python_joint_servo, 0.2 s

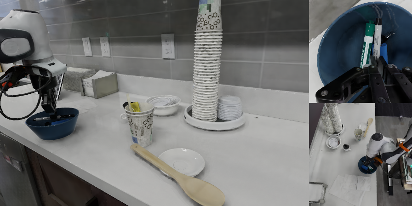R joints -6 -2 21 -146 15 150 41, 462 142 71, 9 15 -98, 59 79 17, 9. Camera 133 -573 341, 75 58 -33, 59 -80 -6
arm.servo_j([-0.099, -0.040, 0.369, -2.549, 0.255, 2.623, 0.711])
arm.gripper.move(0.009)

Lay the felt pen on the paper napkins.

arm.servo_j([-0.062, -0.029, 0.411, -2.388, 0.179, 2.490, 0.795])
arm.gripper.move(0.000)
